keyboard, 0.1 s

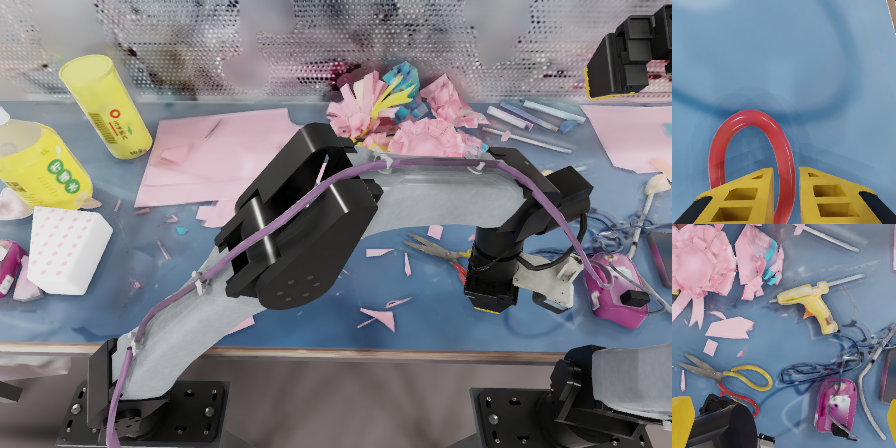R 334 240 356, 2 88 47, 100 -1 -2, 93. L 231 529 247, 21 97 -11, -38 -3 -92, 9. Camera 546, -1 81 59, 100 1 0

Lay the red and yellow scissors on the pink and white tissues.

L> a19 r16 w3 q3 x9
